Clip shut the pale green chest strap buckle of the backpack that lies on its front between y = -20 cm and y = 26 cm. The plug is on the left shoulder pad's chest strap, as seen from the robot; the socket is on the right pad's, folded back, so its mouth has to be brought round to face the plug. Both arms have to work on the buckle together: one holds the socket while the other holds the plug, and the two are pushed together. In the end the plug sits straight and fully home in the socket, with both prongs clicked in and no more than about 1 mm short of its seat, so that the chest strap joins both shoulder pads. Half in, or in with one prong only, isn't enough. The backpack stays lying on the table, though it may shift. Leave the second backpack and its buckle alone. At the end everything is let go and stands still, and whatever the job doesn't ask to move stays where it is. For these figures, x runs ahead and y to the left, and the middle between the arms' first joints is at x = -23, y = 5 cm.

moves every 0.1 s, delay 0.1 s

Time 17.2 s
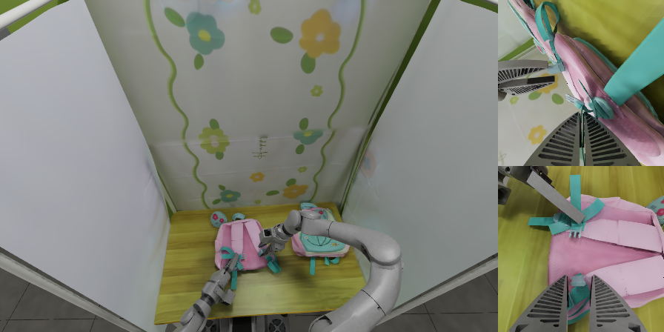C547 R517794372455589500484492598038e607686313 L487795369544524586442581507004e398756228

R505504499497500517500
R506505498497499517500
R504504498497499517500
R503503498496499517500
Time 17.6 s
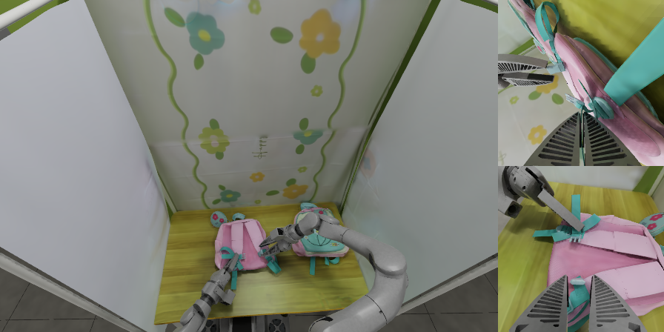C547 R518793373435575496485492598038e612697307 L487795369544524586442581507004e398756228

R504504497496499517500
R504505497497498517500e494537501
R503507496498499510500
R503511493497500502500
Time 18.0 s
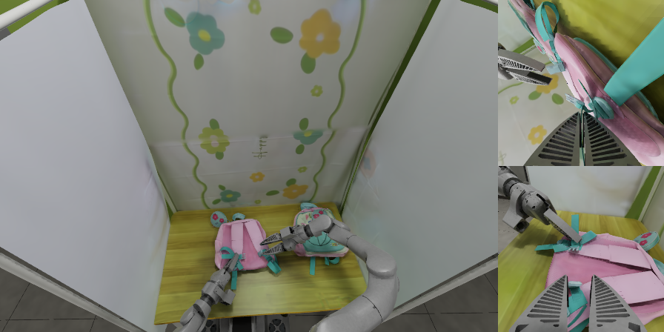C547 R519792373419558492485491598038e611707307 L487795369544524586442581507004e398756228

R500505496
R500502499
hold
hold
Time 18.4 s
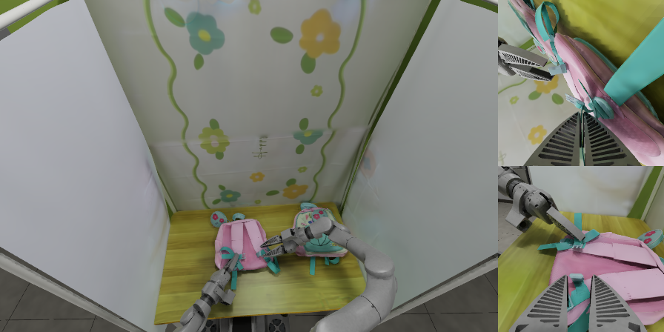C547 R519794372418557491484493599038e611710307 L487795369544524586442581507004e398756228

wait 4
R496503498501500501500
R493504497502500501500
R492505496503500500500
R495504496
R496503497
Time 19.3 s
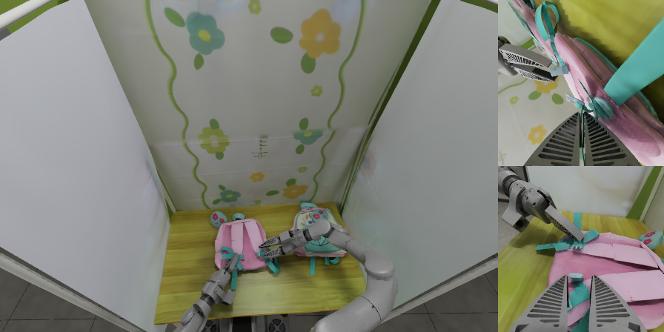C547 R517795372418557493486491599038e611710306 L487795369544524586442581507004e398756228

R496503498501500500500
R496504497502499500500
R496504496
R495504495502499500500
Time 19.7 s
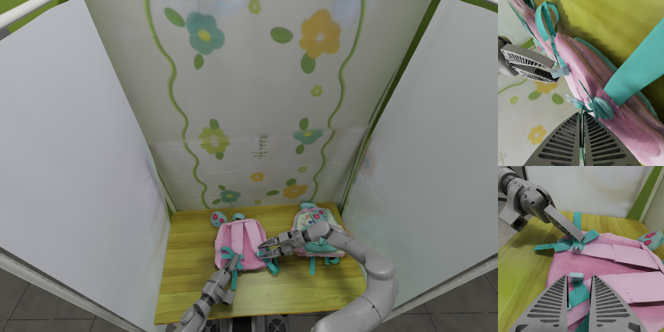C547 R516796372418557494486489598038e611710306 L487795369544524586442581507004e398756228

R495504495
R498503496500500500462
R500502497500500500462
R500502497500499500474
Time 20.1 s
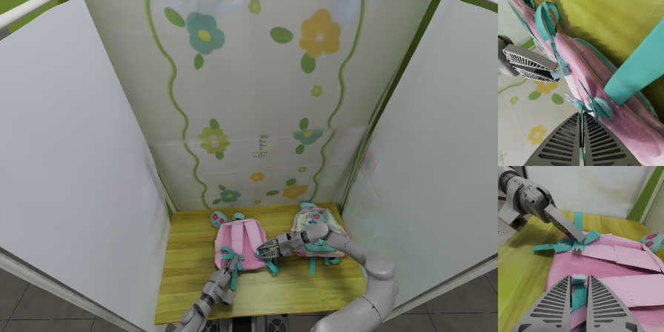C547 R514796371417556495486488598027e611710305 L487795369544524586442581507004e398756228

R500502497500499499474
R500502498500499499474
R500501498
hold
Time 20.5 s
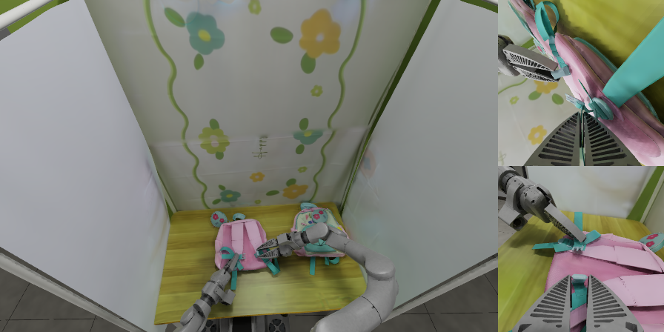C547 R514797371418556495486488598027e611710305 L487795369544524586442581507004e398756228

hold
hold
hold
R499500499501501492490
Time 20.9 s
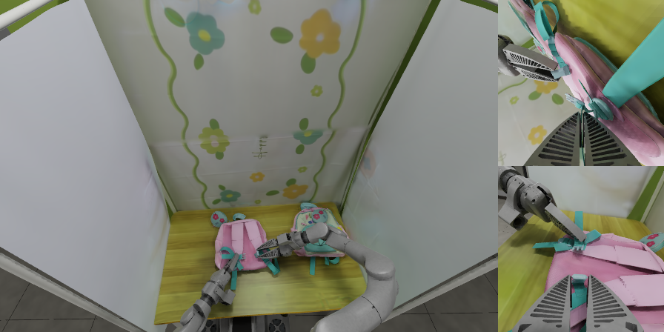C547 R514797371418557495485488598027e611709305 L487795369544524586442581507004e398756228

R497500499502502485490
R497496499503502482490
R497495500503502482490
R497495500503502481490
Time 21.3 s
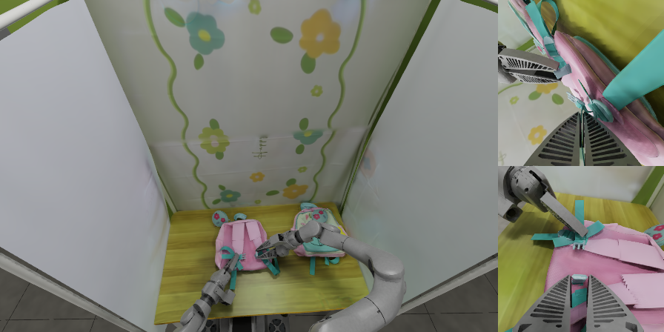C547 R513798370431572498486488598027e613702305 L487795369544524586442581507004e398756228

R495496501503502481490
R494496501503502482490e488481520
R494496501503502482490e482483525
R494497500503502482490
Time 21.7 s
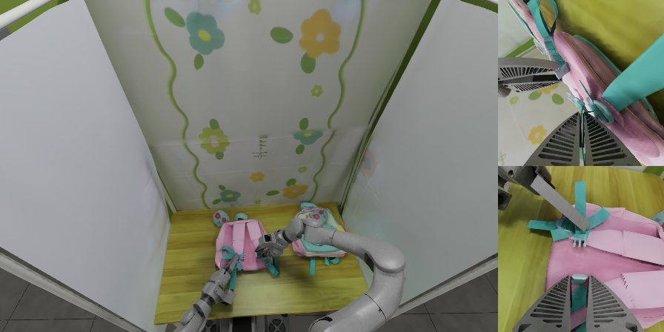C547 R513798369453588503485489598027e609693312 L487795369544524586442581507004e398756228

R493498500503502482490
R493498500503502482490
R493499500503501481490
R493500499503501481490
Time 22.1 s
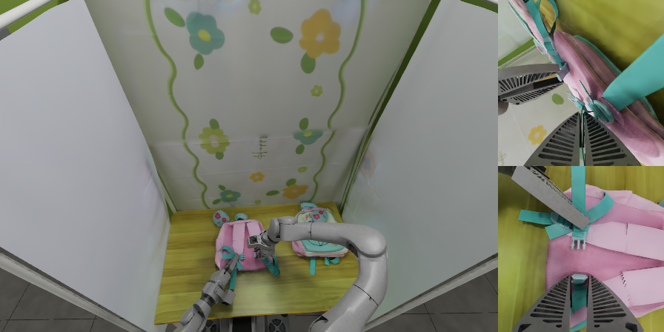C547 R511797369478597509486488598027e595685324 L487795369544524586442581507004e398756228

R494501499503502482490
R495503499503502482490
R494503499502501481490
R493503498502501481490
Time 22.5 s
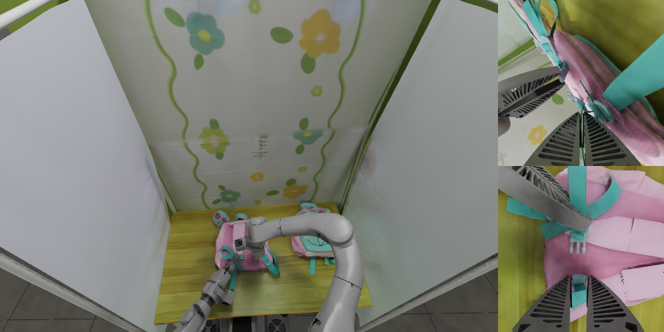C547 R511797370505599513486487598027e573682336 L487795369544524586442581507004e398756228

R492503498502502482490
R492504497502502482490e425499501
R492504497502502482490e422497493
R490501499503501482490
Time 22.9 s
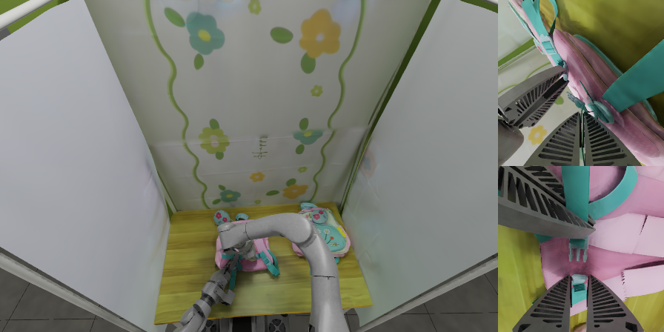C547 R510799369532594515486488598027e545684338 L487795369544524586442581507004e398756228

R490501499503501482490
R492501499502500489514
R491501499501499497514
R497501499500500500513
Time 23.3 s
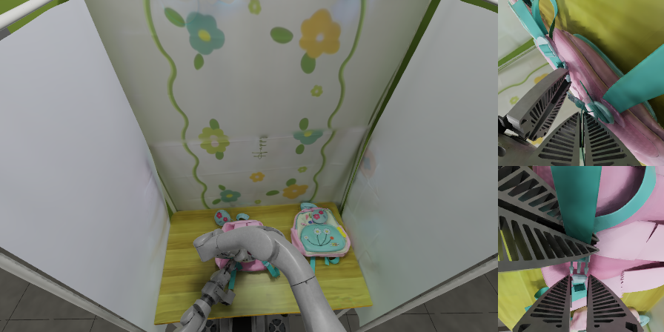C547 R508799369550585518485488598031e523686333 L487795369544524586442581507004e398756228

R498501500
R498501500
R498501500
R498501499
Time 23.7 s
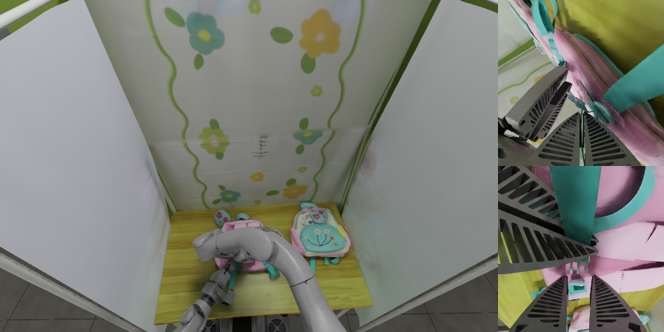C547 R508799369550585518485488598038e523686333 L487795369544524586442581507004e398756228

R499501499499499508500
R499501500498498516500
R506500499497499519500e562471513
R505499499497499519500e561466505
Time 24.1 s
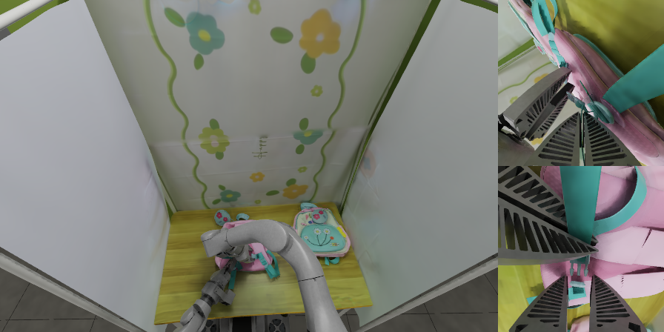C547 R507800368537591517484488598039e535683336 L487795369544524586442581507004e398756228

R501495504498498519500
R502496501498499519500
R503497502498499519500
R502497502498499519500
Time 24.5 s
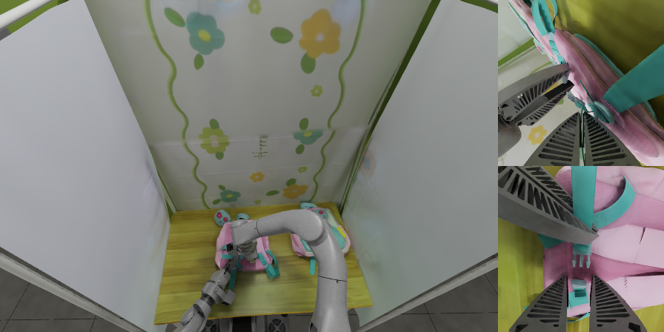C547 R507800368511598514484488598039e560674337 L487795369544524586442581507004e398756228

R501496500497499519500
R500496499497498519500
R500496499497498520500
R499496499497499520500
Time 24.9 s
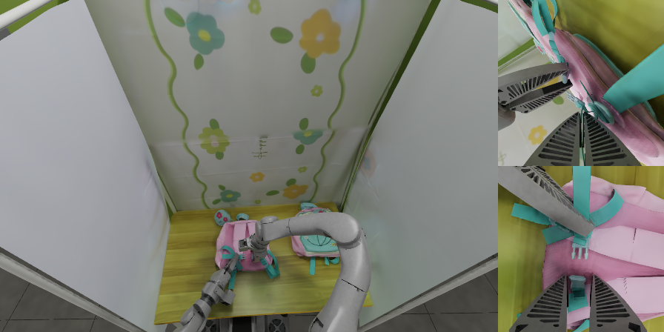C547 R508800369485598510484488598039e584675330 L487795369544524586442581507004e398756228

R499495500497499520500
R499495500497499520500
R500497500497499519500
R501498500497499519500
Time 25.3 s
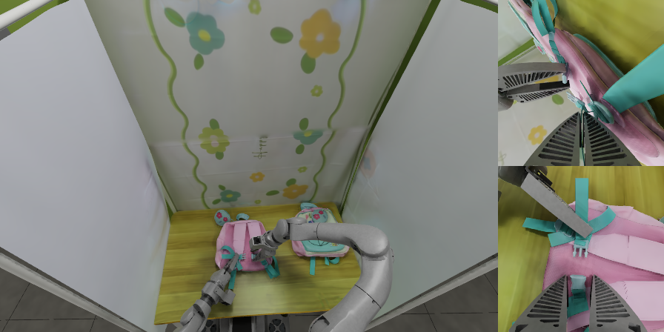C547 R508799369458591505484488598039e602683318 L487795369544524586442581507004e398756228

R501499500497499519500e524535473
R502500500497499519500e518537476
R502501498497499519500
R502501498497498519500
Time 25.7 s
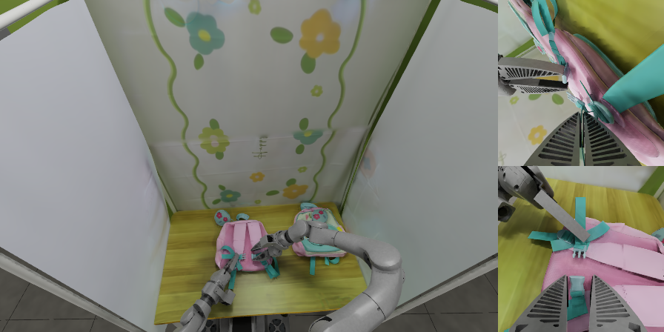C547 R508798369436577500485488598039e610695309 L487795369544524586442581507004e398756228

R502501499497498519500
R502501499497499519500
R501502497498499511500
R500503497498500503500
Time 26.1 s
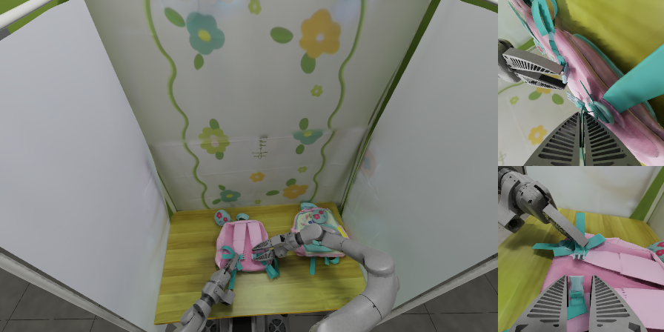C547 R509798369419558495485487598039e611706307 L487795369544524586442581507004e398756228

R498498501
R499498502
R499498502
R499498502
R499498501
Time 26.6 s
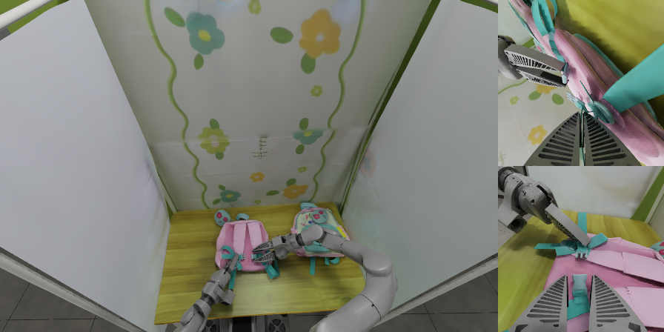C547 R509798368418557494485488598039e611708307 L487795369544524586442581507004e398756228

hold
hold
R498501500501501498500
R496503500502502496500
R498504499502502495500
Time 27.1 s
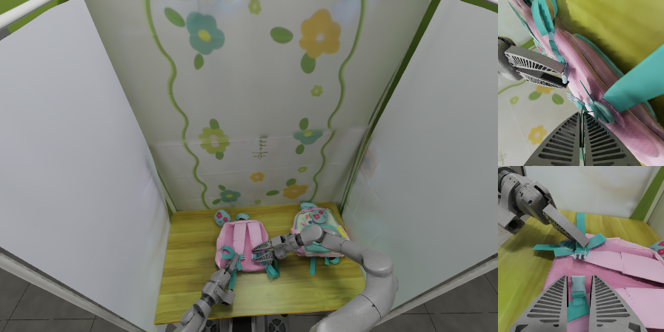C547 R508798368419558496486488598039e611707307 L487795369544524586442581507004e398756228

R498504499502502495500
R498504500502502494500
R498504500502502494500
R499502500502501497461
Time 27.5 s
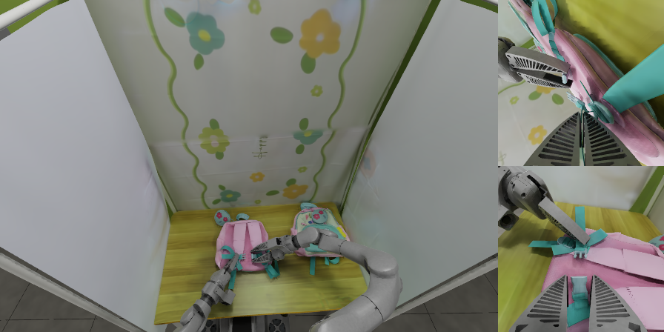C547 R506800368423564500489487599039e612704306 L487795369544524586442581507004e398756228

R501501500501500499461
R502501501501500499473
R502501500501500499473
R502501500501500499473
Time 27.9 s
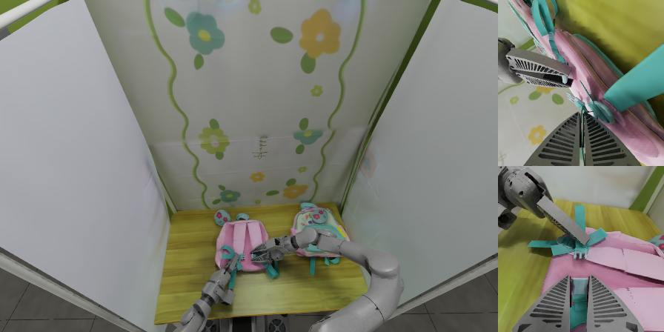C547 R506800368424565501489486599028e612703305 L487795369544524586442581507004e398756228

hold
hold
hold
hold
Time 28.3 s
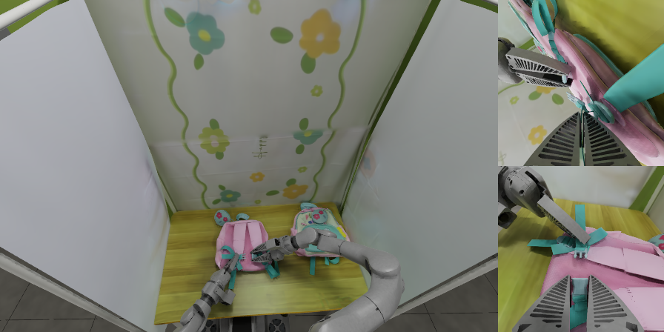C547 R506800368424565501489486598028e613703305 L487795369544524586442581507004e399756228

R501501500501501494490 L501501500500499503497
R502501501502502487490 L502501500500499505497
R503498501502502484490 L504500500499499505497
R503497501502502483490 L504500500499499505497
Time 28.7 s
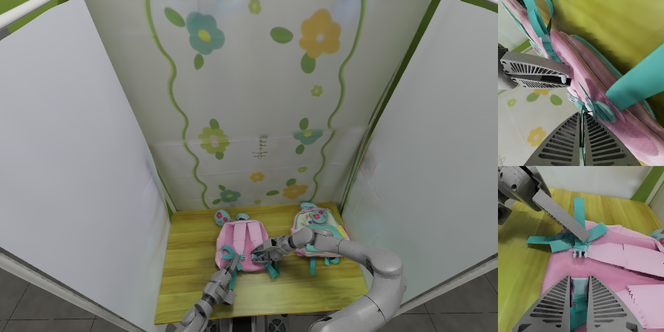C547 R507801368432574504490485598028e612699306 L488795368542527587439579506004e399757228

R501497500503502484490 L505500500499499506497
R501497499502502484490 L505500500499499506497
R501498499502502484490 L505499500499499505497
R500498499502501484490e480485524 L505500500499499505497
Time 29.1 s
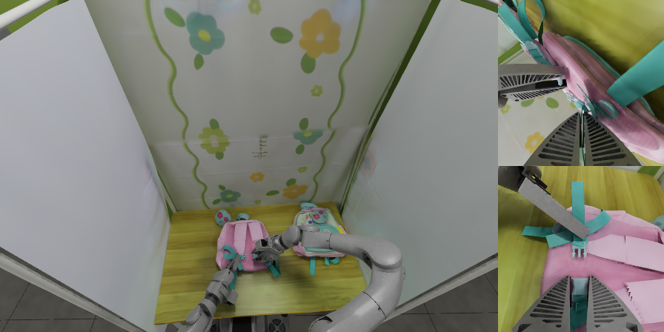C547 R509801369452587509490484598028e608690312 L489796369538531587432574503004e401758229

R500498499502501484490e476488526 L505500500499499506497
R501501497502502484490 L505501499499499506497
R501502495501502484490 L505501499499499505497
R502501495501502484490 L505501500499499505497
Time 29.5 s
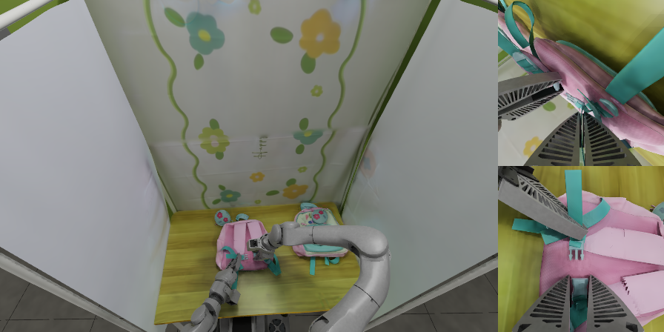C547 R509800370473595514490482598028e598684322 L490796369534536587427568500004e403760231

R501502497501501490490 L504500500500500503497
R500503497500500496490
R500502497
R499501497
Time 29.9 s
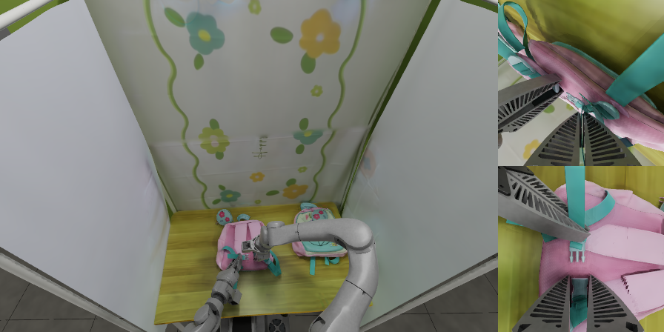C547 R510800369484597517489481598028e589681328 L491796369532537587425566500004e405762232

R499501497
R499501497
R499501497
R499501497
R499501498
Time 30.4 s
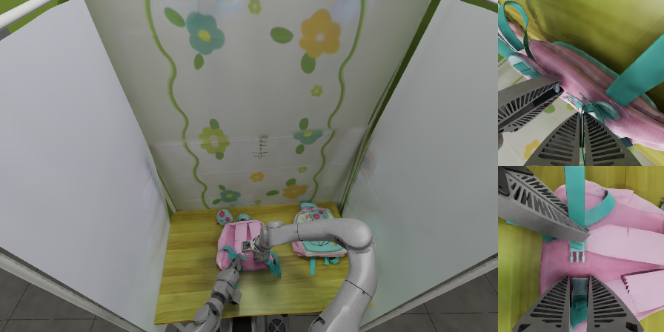C547 R510800369485597516489482598028e589681329 L492796368532537587424566500004e405762232

hold
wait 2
R500500499499500497490 L503500500
R500499498498501494490 L506500501
R501499499499501494490 L506500501
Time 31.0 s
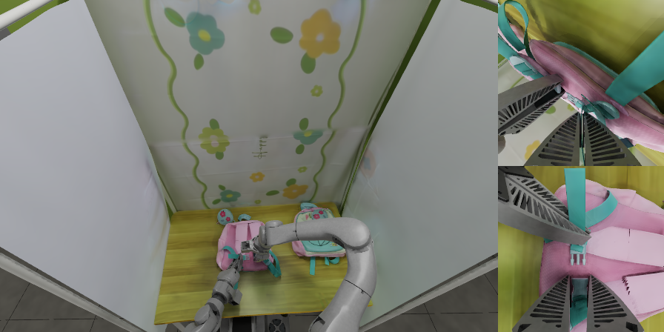C547 R510800369487598515489483598028e587681330 L493796368532537587424565500004e405762232

R501500500499501494490 L505500501
R502500500499501495490 L504500501
R502500500500500495490 L503500502
R502500499499501495490 L503500501
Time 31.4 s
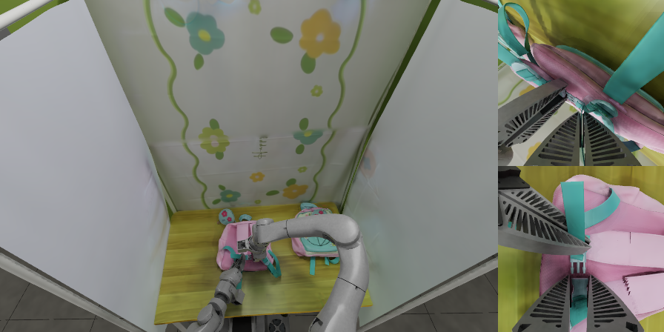C547 R510800368494599514490485598028e580680333 L495796369533537587425566501004e407763233

R502500499499501494490 L503500501
R502501499500500496490 L502500501
R502501500
R502500500 L498501501
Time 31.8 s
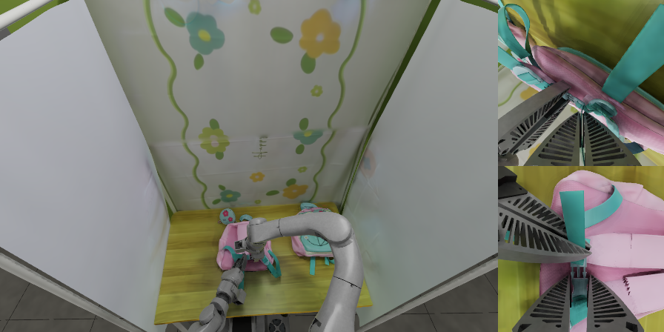C547 R510800368500599514490486599028e575679335 L497795369533537587425566501004e408764233

L498501501
L498500501
hold
hold
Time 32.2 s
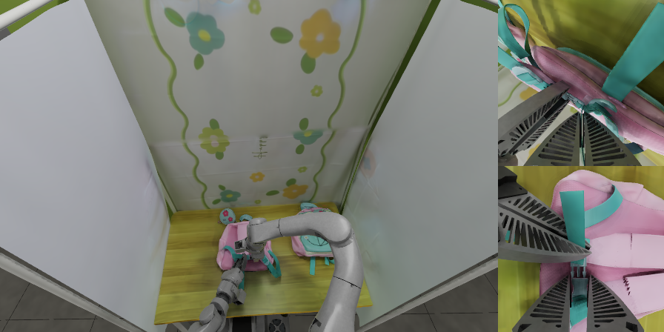C547 R510800368500599514490486599028e575679335 L497796369532537587424565500004e408764233

hold
hold
hold
hold
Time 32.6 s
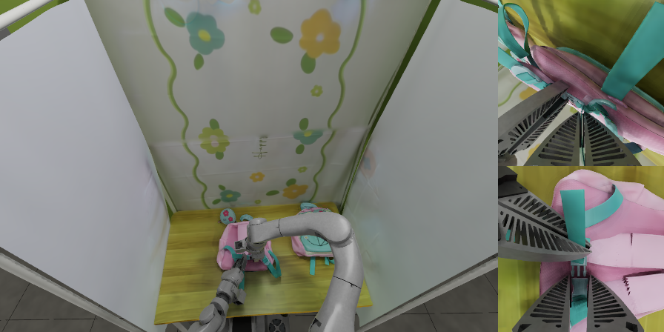C547 R510800368500599514490486599028e575679335 L497796369532537587424565500004e408764233

hold
hold
hold
hold
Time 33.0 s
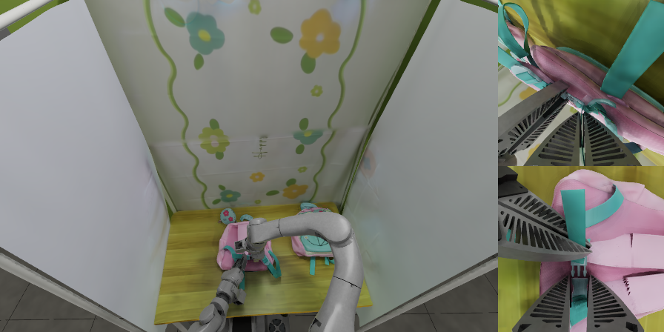C547 R510800368500599514490486599028e575679335 L497796369532537587424565500004e408764233

hold
hold
hold
hold
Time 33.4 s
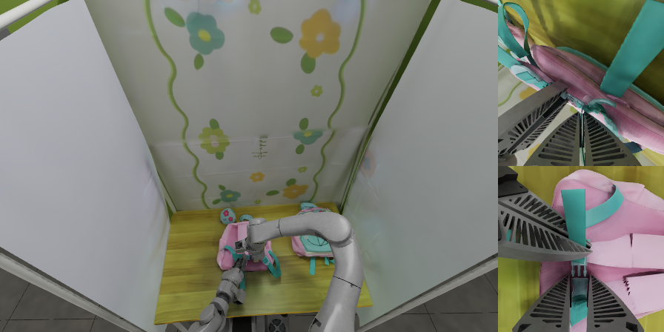C547 R510800368500599514490486599028e575679335 L497796369532537587424565500004e408764233

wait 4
R500501499
R500502499
L501500500
L502500500
Re498493499 L503501500
Re498492499 L504501500
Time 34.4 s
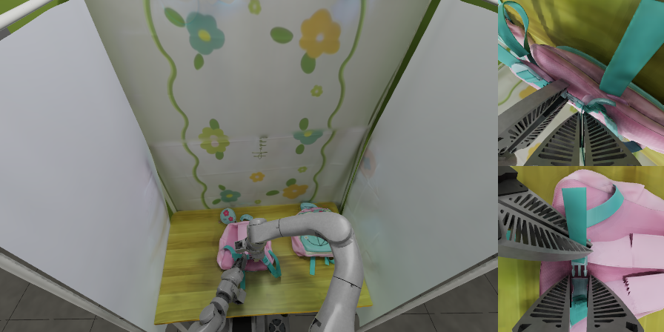C547 R510800368500599514489486598028e575679335 L497795369532537587425566500004e408764233

R498499499 L504500500
R498499499 L504500500
L505500499
L505501499
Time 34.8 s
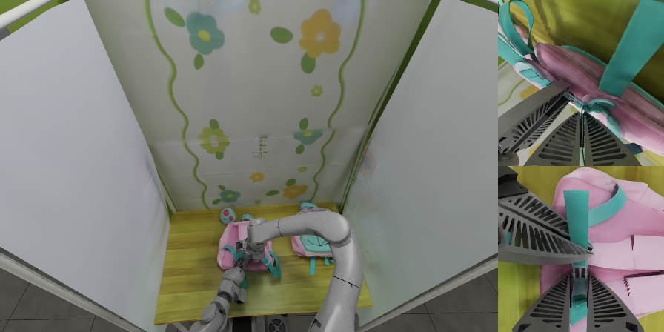C547 R511800368500599514489486598028e574678335 L498795369532537587425566500004e409765234

L505501499
R498500499 L504500499
R498500499 L504500499
R498500498 L504500499
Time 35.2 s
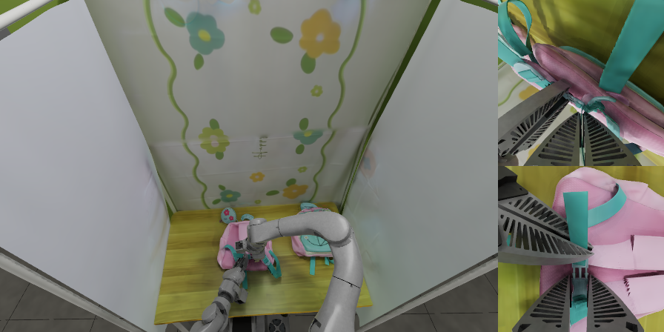C547 R511800368501599514489486598028e574678335 L498796370531537587424565499004e410765234

R498500498 L504500498
R498500498 L504500498
R498500498 L503500498
R498500498 L503500498
R498500498 L504500498
R498500498 L503500498
R498500498 L503500498
R498500499 L503500498
R497499499 L503500499
R497499499 L501500498
R498500499 L499500498
R498500499 L498500498
R498499499 L497501498
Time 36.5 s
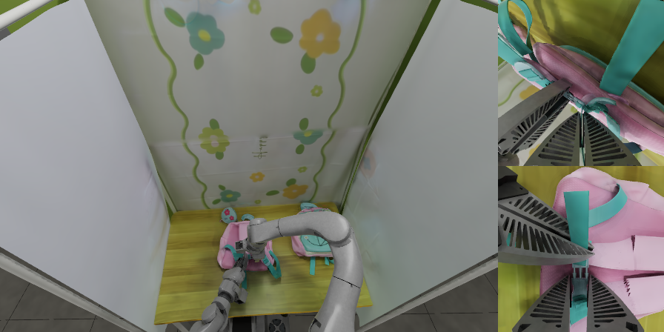C547 R511800368501599514490486598028e574678335 L498795369532537587424565500004e410765234

L496502498
L498501498
hold
Re498494499
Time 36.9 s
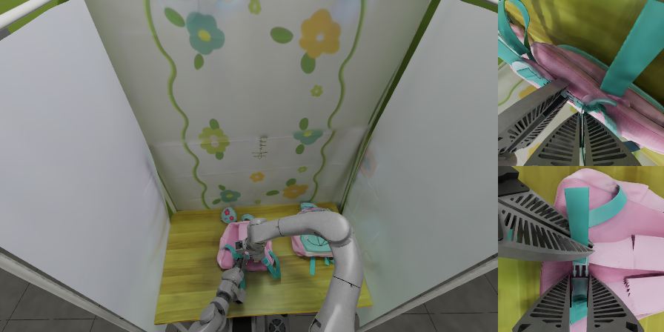C547 R510800368500599514490486599028e574677335 L497795369532537587424565500004e409764234

Re498494499
hold
hold
hold
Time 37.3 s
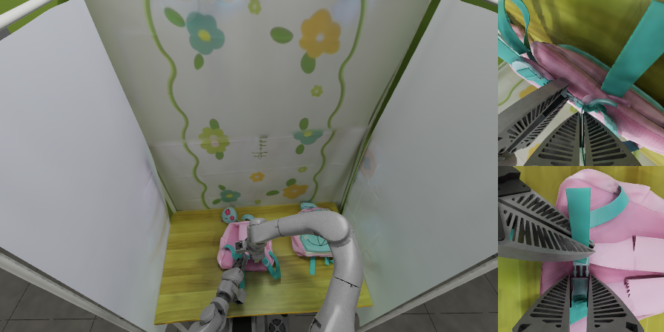C547 R510800367500599513489487599028e574676335 L497796369532537587424565500004e408764233

hold
hold
hold
hold
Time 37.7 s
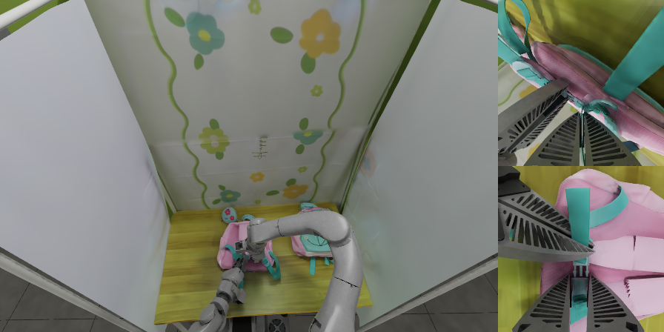C547 R510800367500599513489487599028e574676335 L497796369532537587424565500004e408764233

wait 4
L500501499
L500501498
hold
hold
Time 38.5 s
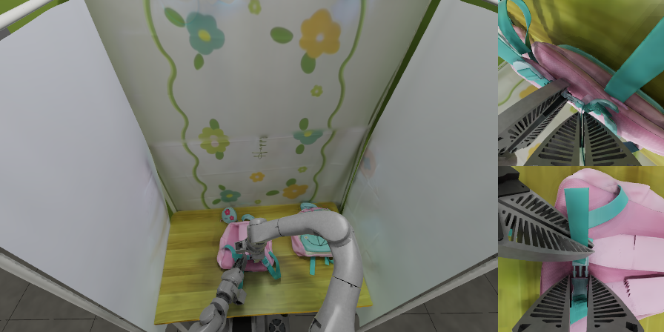C547 R510800367500599513489487599028e574676335 L497796369532537587425566500004e408764233

L501500500
L502500500
L503500500
L504500500
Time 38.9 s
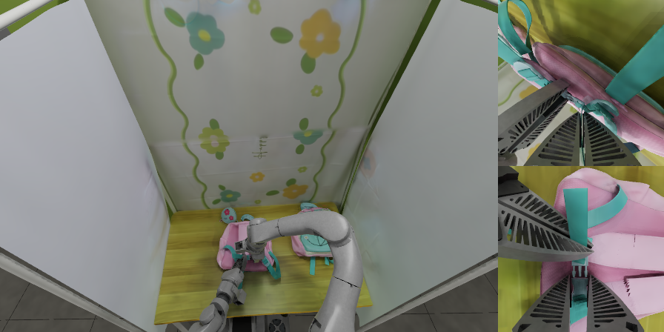C547 R510800367500599513489487599028e574676335 L497796368532537587425566500004e408764233

L504500501
L504501501
L502501501
hold
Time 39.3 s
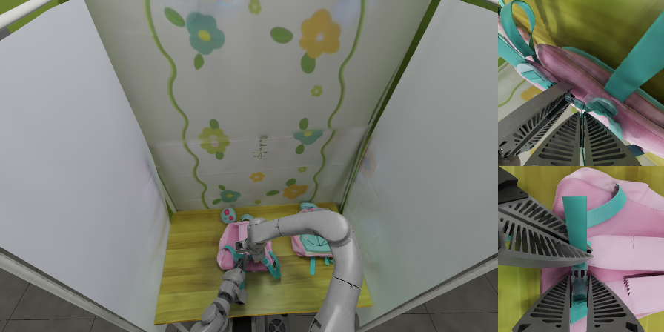C547 R510800368500599514489487599028e574676335 L499795369532537587425566500004e409765233

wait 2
R502500501
R504500501
R504499500
R503499500
R504500500
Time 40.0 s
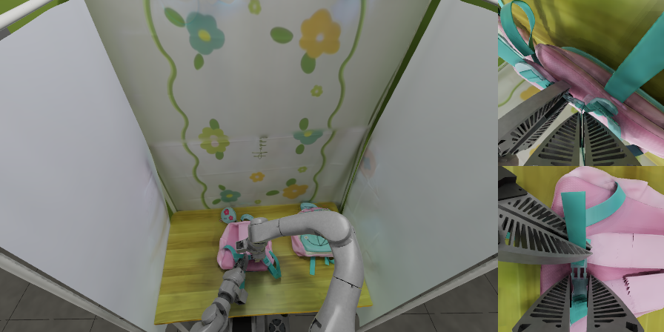C547 R511800368500599514490487599028e575676334 L498796369532537587424566500004e410765234

R503500499
hold
hold
hold
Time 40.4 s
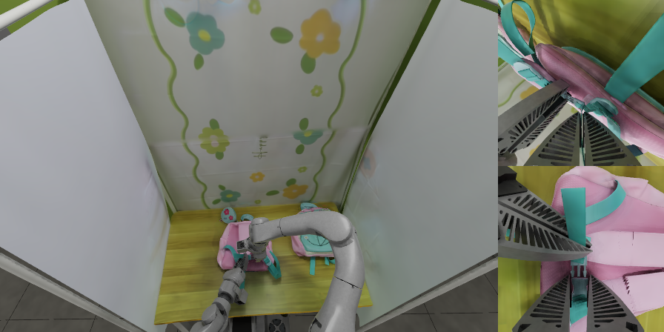C547 R512800368500599514490486599028e575675334 L498796369532537587424566500004e410765234

hold
R500499499
R499497498
R499497498
R499498499
R498499499
R498499499
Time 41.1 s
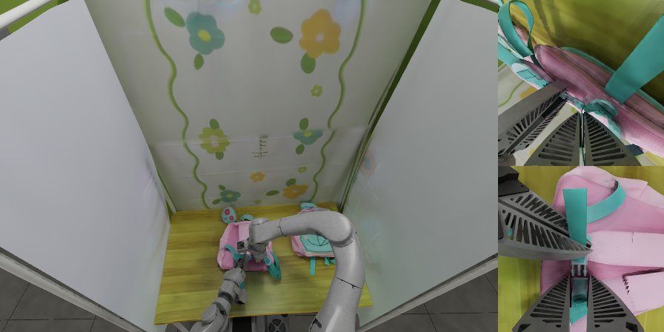C547 R512799368500599514489486598028e575675334 L498796369532537587424565500004e410765234

R498499499
R499499499
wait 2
R498500499
R498500498
R497501499
R497502499
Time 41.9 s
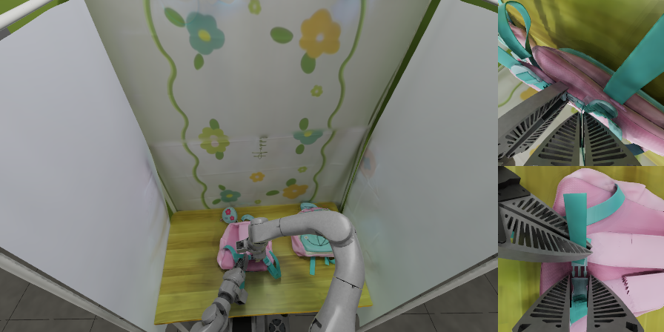C547 R511799368500599514490486599028e575675334 L499796369532537587424565500004e410765234

R497502499
R496502499
R496502499
R495502499
